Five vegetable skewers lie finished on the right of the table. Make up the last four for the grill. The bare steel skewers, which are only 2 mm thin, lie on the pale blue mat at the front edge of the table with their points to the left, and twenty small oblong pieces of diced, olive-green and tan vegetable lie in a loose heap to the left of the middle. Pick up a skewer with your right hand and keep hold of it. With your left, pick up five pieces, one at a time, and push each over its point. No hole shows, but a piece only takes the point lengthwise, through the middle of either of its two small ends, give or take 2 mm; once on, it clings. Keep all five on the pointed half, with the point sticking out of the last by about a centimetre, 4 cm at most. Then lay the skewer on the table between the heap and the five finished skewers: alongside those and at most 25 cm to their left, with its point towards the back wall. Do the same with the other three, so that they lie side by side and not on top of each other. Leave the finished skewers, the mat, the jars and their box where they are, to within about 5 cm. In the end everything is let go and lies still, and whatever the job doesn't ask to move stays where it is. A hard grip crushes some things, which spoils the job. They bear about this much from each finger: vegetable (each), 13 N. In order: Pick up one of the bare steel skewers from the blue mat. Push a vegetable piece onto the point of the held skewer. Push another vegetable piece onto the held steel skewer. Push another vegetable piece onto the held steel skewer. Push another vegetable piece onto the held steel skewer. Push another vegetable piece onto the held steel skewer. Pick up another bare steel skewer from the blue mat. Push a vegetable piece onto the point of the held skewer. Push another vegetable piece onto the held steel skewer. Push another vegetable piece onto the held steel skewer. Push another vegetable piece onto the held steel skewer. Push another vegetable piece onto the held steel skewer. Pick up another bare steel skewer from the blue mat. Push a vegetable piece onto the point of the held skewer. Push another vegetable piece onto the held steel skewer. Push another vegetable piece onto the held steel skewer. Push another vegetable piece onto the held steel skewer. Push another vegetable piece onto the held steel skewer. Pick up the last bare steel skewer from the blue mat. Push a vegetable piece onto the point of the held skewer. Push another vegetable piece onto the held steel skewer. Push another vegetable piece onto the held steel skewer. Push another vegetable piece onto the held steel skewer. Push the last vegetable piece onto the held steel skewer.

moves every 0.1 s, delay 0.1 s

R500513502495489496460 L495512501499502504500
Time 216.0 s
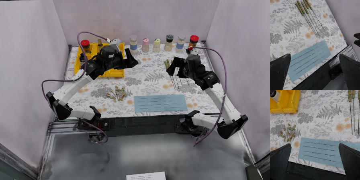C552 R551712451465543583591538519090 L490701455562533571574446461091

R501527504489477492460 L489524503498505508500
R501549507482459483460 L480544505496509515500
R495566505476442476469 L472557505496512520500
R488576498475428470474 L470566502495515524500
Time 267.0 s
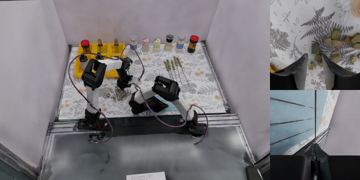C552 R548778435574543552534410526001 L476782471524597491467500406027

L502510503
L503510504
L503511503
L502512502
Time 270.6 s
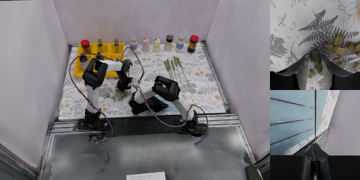C552 R548778435574543552534410526001 L476787471524597491467500406023

L500500500500500500494
L500500499500500500494
L500500499500500500494
L500500499500500500494
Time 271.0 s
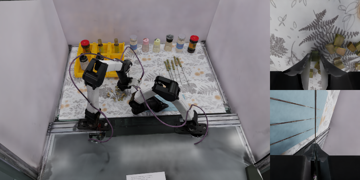C552 R548778435574543552534410526001 L476787471524597491467500406017

hold
hold
hold
L500500499500500500507
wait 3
L504486501500501501500
L507472502500503501500
L531469509500512501500
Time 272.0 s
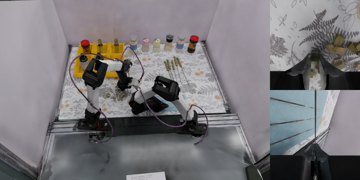C552 R548778435574543552534410526001 L476786472524597492467500406014

L552474514500521502500
L568485514498529503500
L569497510496532506500
L554500503496529507500
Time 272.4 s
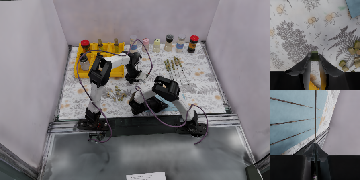C552 R548778435574543552534410526001 L491777480526596493454506411014

L542498498497525506500
L525498486497520506500
L516499481497515506500
L505502481497510506500
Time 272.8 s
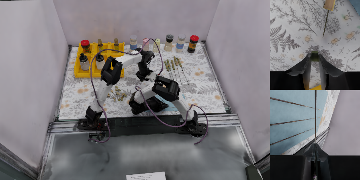C552 R548778435574543552534410526001 L510776483522597486433505426014

L500503487498506505500
L497503493498504504500
L497503496499503503500
L497503497499503503500
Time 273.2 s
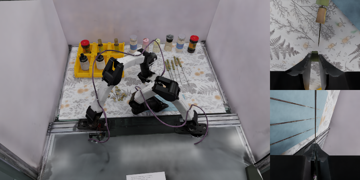C552 R548778435574543552534410526001 L512776479519597484429502430014

L497503498499502503500
L498503498499502503500
L498502499
L498501499
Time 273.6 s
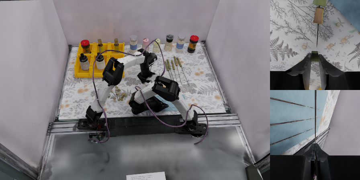C552 R548778435574543552534410526001 L512776479517597482428500431014

hold
hold
hold
hold
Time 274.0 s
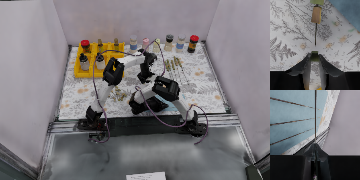C552 R548778435574543552534410526001 L511777479516597482427499431014

hold
L503499497
L505499495501502500500
L509499491501503500500
L511499488500504499500
L514499485500505499500
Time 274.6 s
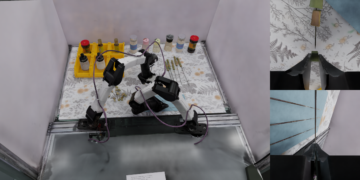C552 R548778435574543552534410526001 L512777477515597482426499433014

L515499483500505499500
L515499482500506499500
L516499481500506499500
L512499486500504499500
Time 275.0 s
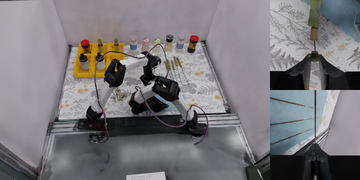C552 R548778435574543552534410526001 L516777473514597482423499436014

L508499490
L505499495
L503499498
L502499498
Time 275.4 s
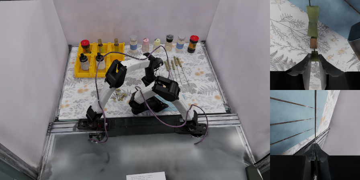C552 R548778435574543552534410526001 L518777470513597481420499439014

L502499498
L502499498
L502499498
L502499498
L502499498
L501499498
L501499498
L500499498
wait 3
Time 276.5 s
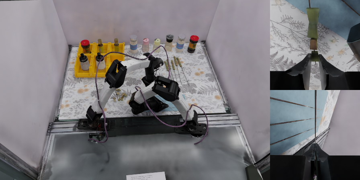C552 R548778435574543552534410526001 L519777470513597481420499440014

hold
L502500496500501500500
L506500492500503500500
L510500487500504500500
L513500483500505500500
L512500485500504500500
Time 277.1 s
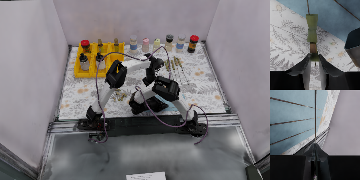C552 R548778435574543552534410526001 L520777468513597480419499441014

L510500487
L508499492500501500514
L505500495500501500508
L504500497500500500506
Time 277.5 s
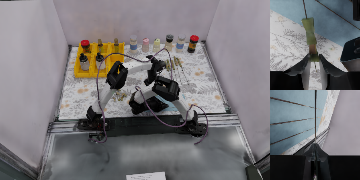C552 R548778435574543551534410526001 L523777464512597480417499444021

L503499500
L501499502
L501499503
L501499503
L500499505
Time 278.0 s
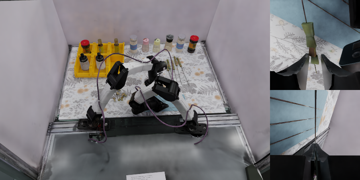C552 R548778435574543552534410526001 L523777463512597479417499445023

L498499508501498500500
L494499513501497499500
L490500517501495499500
L480491530501492500500
L470482540500489500500
L455480537500473500500
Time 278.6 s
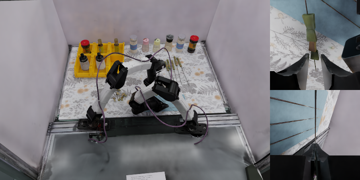C552 R548778435574543552534410526001 L521776467513597480419499441023

L443482529500458500500
L432494510499441501500
L433497501500430499500
L437502500503423498500
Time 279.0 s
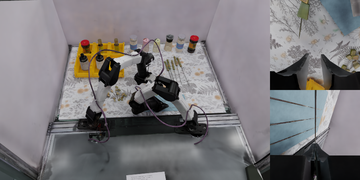C552 R548778435574543552534410526001 L502773473518597484449495414023

L438506504504419498500
L436510507505416499500
L434511507505415499500
L432511506506414500500
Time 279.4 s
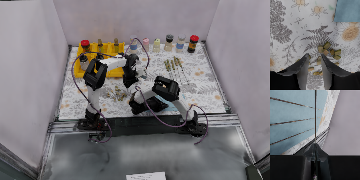C552 R548778435574543552534410526001 L484774469523597497511494401023

L430510505506415500500
L431510505506418501500
L432511503505422502500
L448515504505439502500
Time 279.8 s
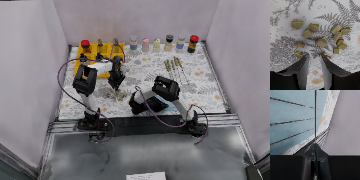C552 R548778435574543552534410526001 L460777466515597517584496447023

L462520504504455502500
L478516506504474503500
L487511507504485503500
L491506509504492503500
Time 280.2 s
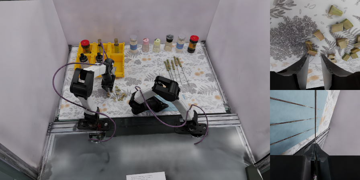C552 R548778435574543552534410526001 L451780465507597521599496486023

L491505507504495503500
L491505505503496504500
L490506504502497504500
L491504503502497504500
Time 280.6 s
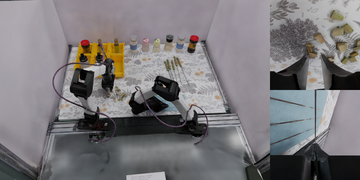C552 R548778435574543552534410526001 L451781466506597524599496490023

L493503503502498502500
L496502502
hold
hold
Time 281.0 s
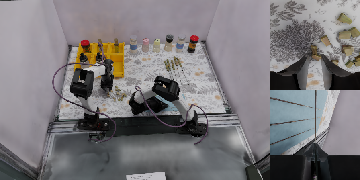C552 R548778435574543552534410526001 L448782467503597525600499492023

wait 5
L501502501
L501504502501500500500
L501507503
L501509504502499500500
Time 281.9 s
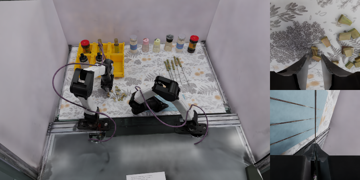C552 R548778435574543552534410526001 L448782467503596526600499492023

L500511503
L500512502
L500512501
L499511499498499501500
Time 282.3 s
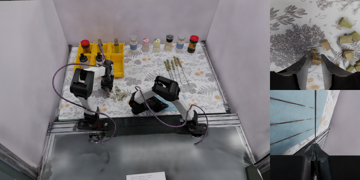C552 R548778435574543552534410526001 L449784468503596528600499492023

L499511496497499501500
L499510496497499501500
L499508496497499501500
L499507497
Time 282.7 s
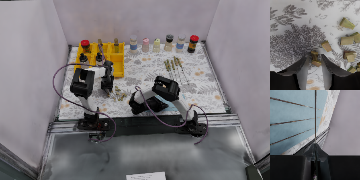C552 R548778435574543552534410526001 L448785467503596528600499492023

L499506498
L499506498
L499506498
L499505498
L499503499
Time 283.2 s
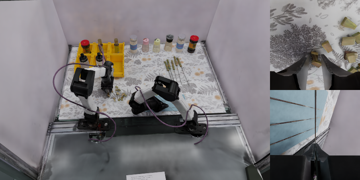C552 R548778435574543552534410526001 L448786467503596527600499493023

hold
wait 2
L500501500500500500495
L500500500500500500495
L500500500500500500494
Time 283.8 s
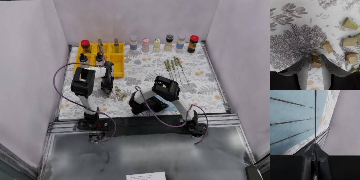C552 R548778435574543552534410526001 L448787467502597526600499493021

L500500500500500500494
L500500500500500500494
L500500500500500500494
hold
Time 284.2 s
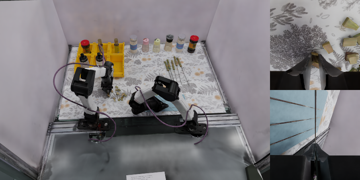C552 R548778435574543552534410526001 L448787467502597526600499493014

hold
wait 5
L504486501500504500500
L508472502500508500500
L530471507500530501500
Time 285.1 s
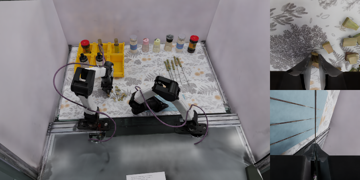C552 R548778435574543552534410526001 L448787467502597525600499493013

L553471514501552500500
L571479516500571500500
L576488512498580500500
L574491510497583500500
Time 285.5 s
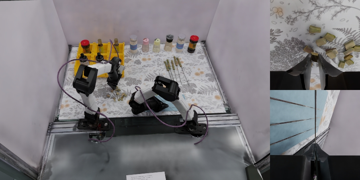C552 R548778435574543552534410526001 L462781472511597524588502453013

L574489509498585499500
L574487509499586499500
L573487507498587499500
L569488503498587499500
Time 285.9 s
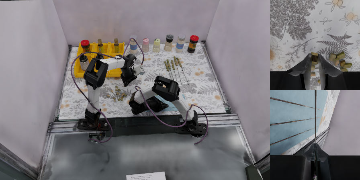C552 R548778435574543552534410526001 L483780478521597509531502405013

L566489501497586500500
L555490494496576500500
L547490488495567500500
L533491477494548500500
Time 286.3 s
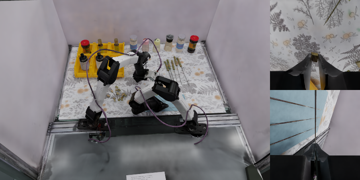C552 R548778435574543552534410526001 L504779485521598494458504409013

L524491471494534500500
L514492472494521500500
L510492478494513499500
L508492486495508498500
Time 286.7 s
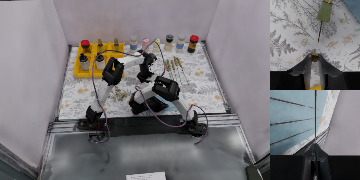C552 R548778435574543552534410526001 L510779481516598487433501426013

L507493489495506498500
L507493489496505498500
L506493489496504498500
L505494490496503498500
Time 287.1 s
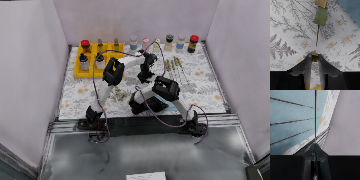C552 R548778435574543552534410526001 L511778480515598485430500429013

L504495493497502498500
L503497495
L502499497
hold
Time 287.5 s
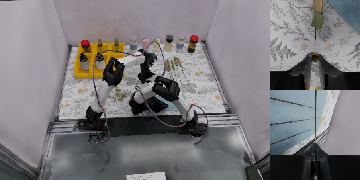C552 R548778435574543552534410526001 L512777478517597482428499430013

hold
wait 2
L502500498501501500500
L504500496
L507500492501503500500
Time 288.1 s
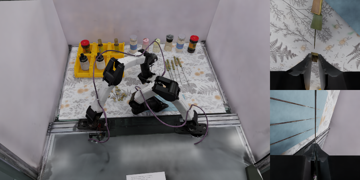C552 R548778435574543552534410526001 L512777478517597481428499431013

L508500490501504500500
L510500488501504500500
L511500486501505500500
L512500485501505500500
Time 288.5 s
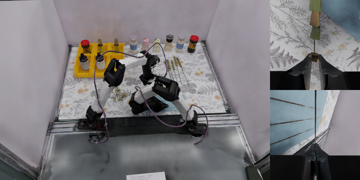C552 R548778435574543552534410526001 L515777474516597481425499434013

L512500484501505500500
L508500489501504500500
L505500494
hold
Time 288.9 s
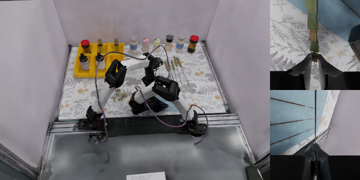C552 R548778435574543552534410526001 L519777469515597480422499438013

hold
hold
L499500501501500500515
L499500501501500500515
